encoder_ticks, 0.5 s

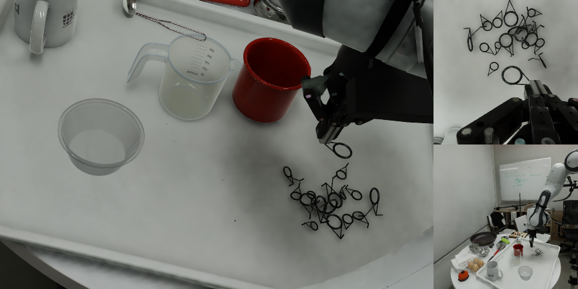R joints 0 26 -4 -137 6 164 -23, 494 -43 87, 1 1 -100, -26 97 0, 1. Camera -93 177 705, 64 -11 -76, 14 -95 26
2046,2345,2002,492,2112,3912,1789,1

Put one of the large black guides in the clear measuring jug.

2053,2332,1996,483,2100,3905,1801,0
